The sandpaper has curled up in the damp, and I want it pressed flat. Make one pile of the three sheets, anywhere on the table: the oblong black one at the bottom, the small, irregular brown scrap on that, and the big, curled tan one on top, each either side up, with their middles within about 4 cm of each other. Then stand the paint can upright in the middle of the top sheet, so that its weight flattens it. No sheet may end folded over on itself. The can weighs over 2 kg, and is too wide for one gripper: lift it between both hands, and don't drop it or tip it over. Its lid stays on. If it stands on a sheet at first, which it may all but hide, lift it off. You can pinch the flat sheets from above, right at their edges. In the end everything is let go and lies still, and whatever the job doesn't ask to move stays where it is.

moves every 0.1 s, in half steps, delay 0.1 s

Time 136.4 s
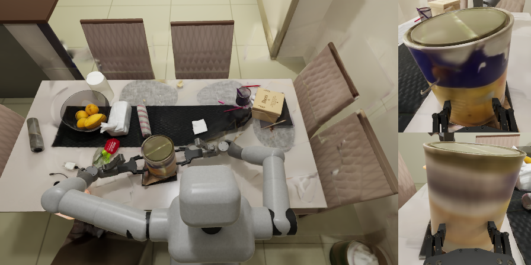C561 R462783366401507486486501599067e570724338 L424784358589531533535500406067e376696292

R483476494503498506500 L518490504
R483476494503498506500 L518490504
R483476494503498506500 L518490504
R481470492503498506500 L520484504502504496500
R481464492503498506500 L520480504502504496500
R481456490503496506500 L524470505504506497500
R479452489503496506500 L526464505504506497500
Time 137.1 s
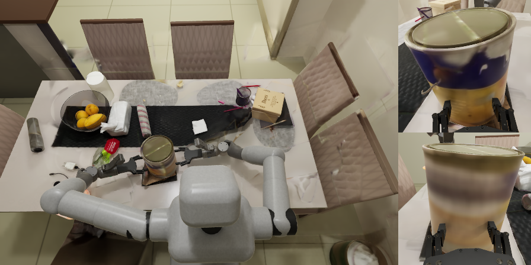C561 R462783366401507486486501599067e571724339 L423784358589531533535499406067e376696292

R500500500500500500500 L500500500500500500500
R500500500500500500500 L500500500500500500500
R491484511 L500510500
R496488514 L504504502
R496488514 L506504501e503502508
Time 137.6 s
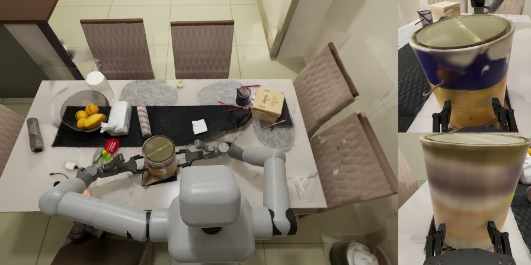C561 R463787364402510485485504599067e572726338 L424782358590529533535500406066e376696291

R497486512 L504502499
R497484512 L504500500
R497484512 L504500499
R497484512 L504500499
R494482515505500505500 L504504500
R491480521509498505500 L504506500
R489478527509498505500 L506508503
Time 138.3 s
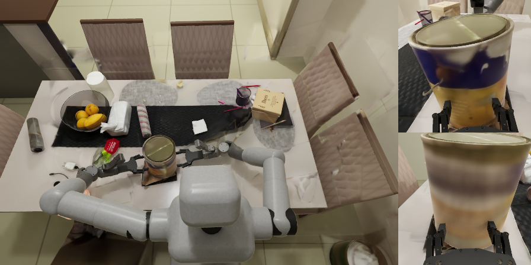C561 R463787365402510483483502599067e570727337 L424783358590530533535500406066e376696292

R486476531505498507500 L506510503498502502500
R486474531503498506500 L506512501
R487472527503498506500 L508510501
R487470523505498507500 L510510499
R485470520505498507500 L510508499
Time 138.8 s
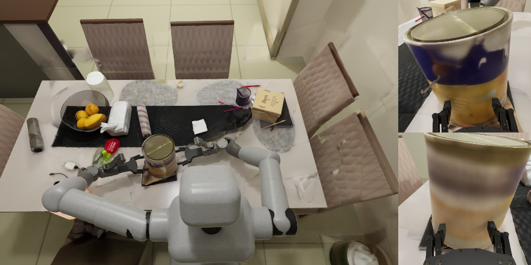C561 R462787367403510478478501598067e566728337 L424785359589531534535500406067e377697294

R484468516503500506500 L512502499
R482464514503500508500 L514496500500506500500
R481462510505500509500 L516490500
R479460507505500509500 L518488500
R479458504505500509493 L516484500502504498493
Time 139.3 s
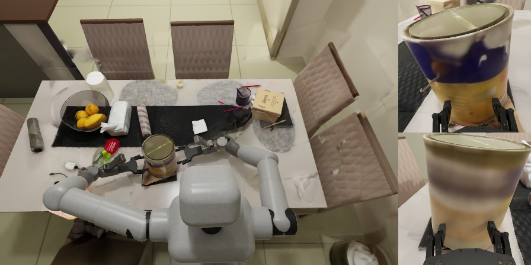C561 R462786368403509477477502597067e565729337 L423786359589532533535500406067e377697294

R481458504505500509493 L518482502504504497493
R481458504505500509495 L518480504502504496494
R482460502505500509500 L522478505502504496500
R481460504505500509500 L522478505504504497500
R481460504503500506500 L521478507505504495500
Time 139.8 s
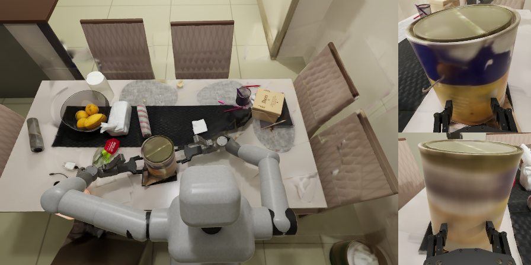C561 R462783368403508477477501597061e566728338 L423785358589533533535500406062e376696292

R481462504503500506500 L521480507502504496500
R481464504505500509500e500494504 L519482506502504496500
R500500500500500500500 L500500500500500500500
R500500500500500500500 L500500500
R496504500 L502508500
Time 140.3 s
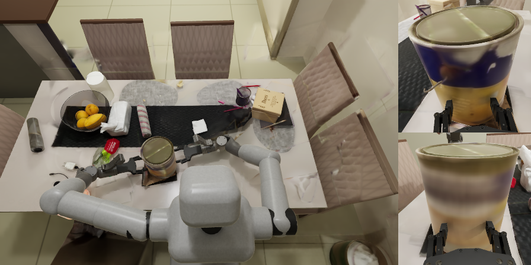C561 R461782367403508476476502597061e566728338 L423785357589532533535499406061e376696291

R496502501 L502508500
Re494498501 L502506500e503502508
R496494501
R496494501
R500500502 L500502500
R504504502502500500500 L498502500
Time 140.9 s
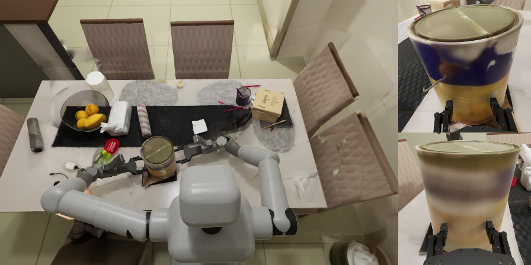C561 R461784367403508476476502597061e566729337 L423785358589532533535500406061e376696292

R504506502 L496500500
R505506505502500498500 L494500497
R505504509 L494500499
R506500515502502498500 L494500501
R504498517 L494500503
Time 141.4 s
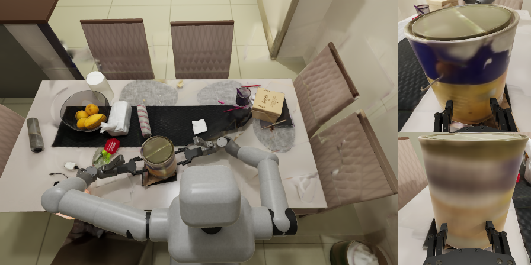C561 R462787366404510474475504597061e565730337 L423786357589532532534499406060e376696293

R502492516 L494500503
R502490516504504502500 L494500503
R502488518506504503500 L496500503
R502488518506504503500 L496500503
R502488518506504503500 L496500501
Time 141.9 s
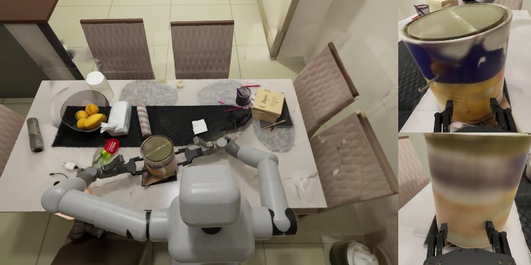C561 R463788365404510474475505597061e565730336 L422786357589532532534499406060e376696293

R500488516 L498500502
R501494510
R501496506
R501498504
hold
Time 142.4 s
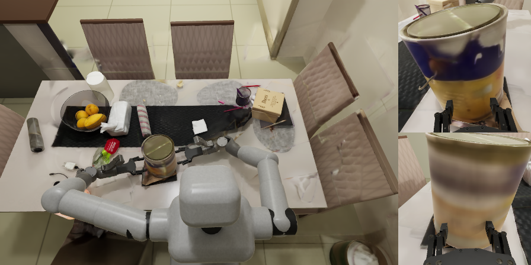C561 R463786367403510476476503597061e565730337 L422786357589532532534500406060e376696292

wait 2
R502498502 L502498500
R501494504504500502500 L502496500
R500488502501500506500 L502492502
R498486500499502508500 L502492500
R496484500499502508500 L504492500
R496484500497502508500 L504492500498500498500
R496480498497502508500 L504490502
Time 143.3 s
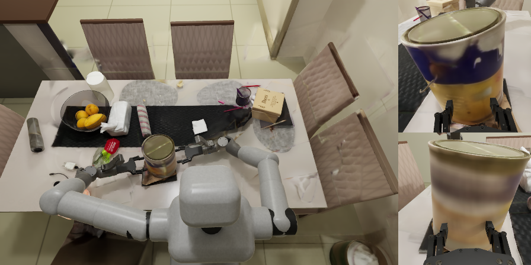C561 R462783368403504477477501597061e566730337 L423784357589531533534500406060e376696291

R497482496497502510500 L502492500
R495480495499502510500 L504490500
R495482495499502508500 L504490499
R497480496497502508500 L504490500500500498500
R497478496497500510500 L504490502
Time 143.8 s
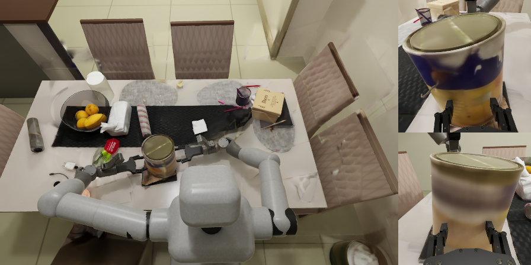C561 R462779368402498479479501598061e567731336 L423782357589531532534499406060e375695289

R497478496497500510500 L502490500
R497480496499502510500 L504488499
R497480494499502510500 L504490499
R497482494497502508500 L504490500
R495482493497500508500 L504490500500500498500
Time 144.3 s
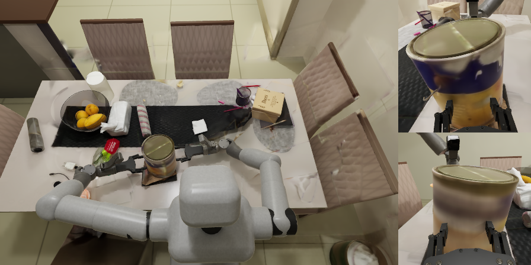C561 R463775368402491481481501598061e568731335 L423779358589531533535500406060e375695287

R495482493499500508500 L504490499
R493486493499500506500 L506494499
R491488491 L508494499e501496506
R489490489500498504500 L510496499500502498500
R490490487 L510494499
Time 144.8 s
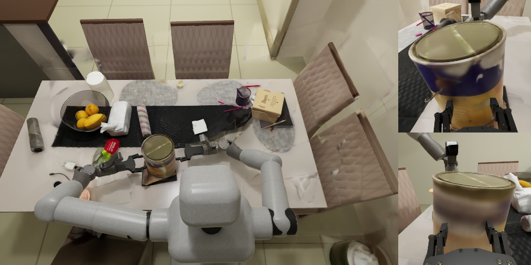C561 R462773368402487483483501598061e569732335 L423778358589530534536499407060e375694286

R488490486500496504500 L510494499
R488490484500494504500 L512494499
R488492484500494504500 L512494499
R486492486 L512494499
R486492486 L510494499
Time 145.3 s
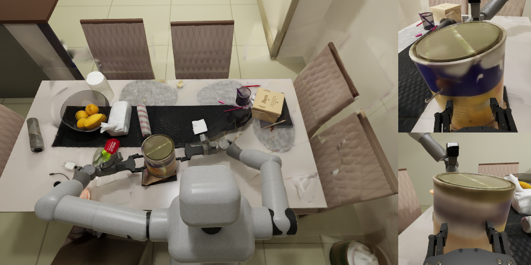C561 R463772368402487482482501598061e569732335 L423778358589530534535500406060e375694287

R486492486 L510494499
R486492486 L512494498
R486492486 L512494498
R486492484 L512494499
R486492484 L512494499
R486492486 L512494498
R488492484 L512494498
R488492484 L512494498
R486492484 L512494498
R486492484 L512494499
R488492482 L511494495
R488492482 L511494493
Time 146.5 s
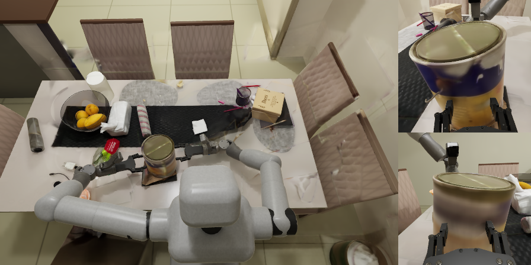C561 R463772368402486483482501598061e569732335 L423778358589530534536500407060e375694286

R491492479 L511494491
R493492479 L511494489
R493492479 L509494489
R493494479 L509496489
R495494479 L509496489
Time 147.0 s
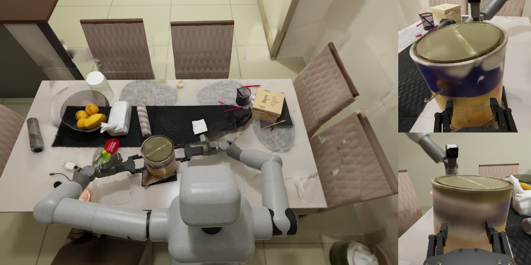C561 R462772366403486483482501598061e570732335 L423778357589530534536500407060e374694284

R495494479500496500500 L510496487
R494496483 L505498491
R496498487 L501498494498500500500
R495500489 L499500496
R497500492 L494500499
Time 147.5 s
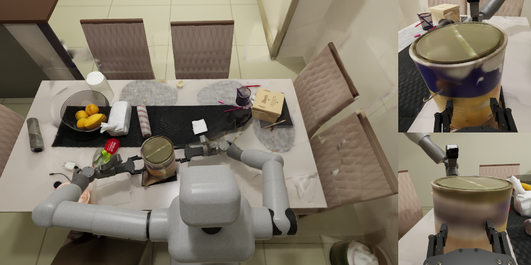C561 R462771365403486482482501598061e571731335 L423777355589530534535500406060e374695282

R497500494 L496502500
R497500494
R497498494
R495498493
R497498494
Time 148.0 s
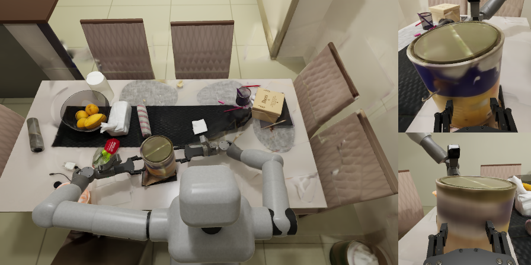C561 R462771365403486481481501598061e571731335 L422778355589530534535499406060e374695282

R497500494
R497500496
R497500496
R499500496
R499500496
R499500496
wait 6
L500504502
L498506504
L497512506
L497516508
L497520508
L497520506
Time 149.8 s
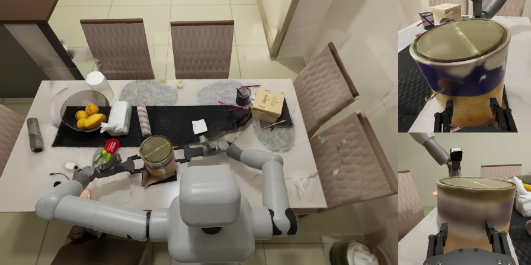C561 R462771364403485481481501598061e570731335 L422780357589529534536500407060e375695288

L499520506
L499518506500502500500
L500512502
L504508500
L506506503
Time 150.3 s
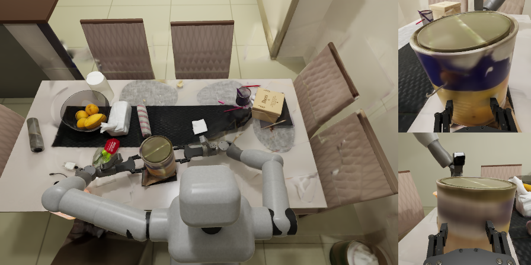C561 R462771364403485481481501598061e571731335 L422783359590529533535500406060e377696293

R499500496 L509502505
R497500494 L511498505
R497498492500496500500 L514494504500502498500
R496498487500494502500 L514492504
R495498489 L514494504
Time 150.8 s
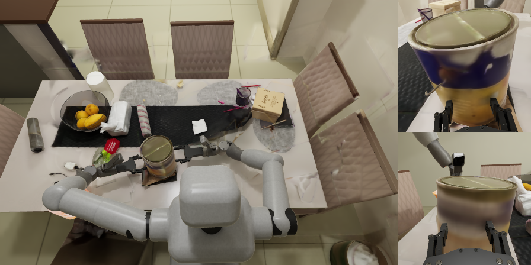C561 R463771365403486481480501598061e571731335 L422784359590530533535500406061e377696294

R493498491 L512494503
R493498489 L512494503
R491498489 L512494503
R491498491 L512494503
R493498491 L512494503
R493496489 L512494503
R491496489 L512494503
R491498489 L512494503
R493496491 L512494503
R493496489 L512494503
R493498489 L512494503
R493498489 L512494503
R493500491 L512496499500504498500
R493504491498496498500 L513496496
